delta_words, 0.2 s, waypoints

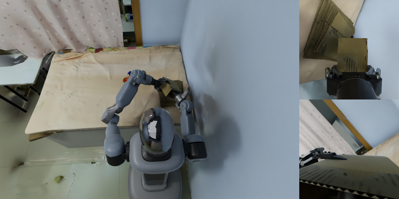R 106 1080 779, -54 7 84, 65 67 37, 58. L 132 1062 708, 79 61 8, 54 -74 40, 79. Camera 1300, -1 87 49, 100 1 0

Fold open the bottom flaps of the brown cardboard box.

R right 0 tipaway 0 close 1 L left 1 down 1 away 3 ccw 1 close 13
